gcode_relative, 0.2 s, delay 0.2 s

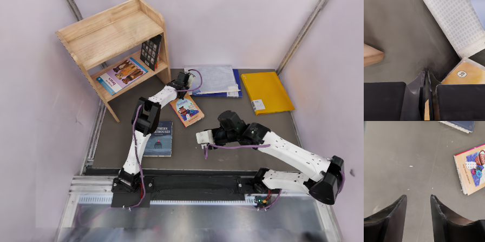R 173 -55 166, 13 69 -71, 92 19 35, 31. L 546 86 19, 64 -8 -76, -45 -85 -28, 1. Camera -153 45 938, 48 2 -88, 1 -100 -2

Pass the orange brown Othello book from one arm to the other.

T1 G91 G1 X-33.0 Y3.6 Z-19.8 A-10.7 B-5.8 C-5.8 S32.5
T2 G91 G1 X-15.5 Y-10.5 Z0.2 A-4.8 B1.5 C16.2 S39.9
